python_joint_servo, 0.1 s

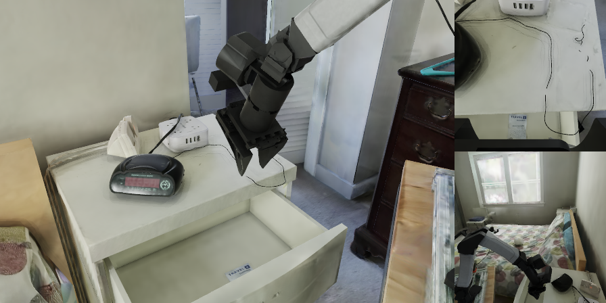R joints 22 110 66 -20 12 20, 380 129 257, 49 -4 -87, -3 -100 3, 46. Camera -84 498 617, 73 -49 -49, -56 -83 0
arm.servo_j([0.383, 1.911, 1.153, -0.341, 0.218, 0.354])
arm.gripper.move(0.046)

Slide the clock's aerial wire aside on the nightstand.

arm.servo_j([0.336, 1.911, 1.222, -0.381, 0.170, 0.290])
arm.gripper.move(0.029)
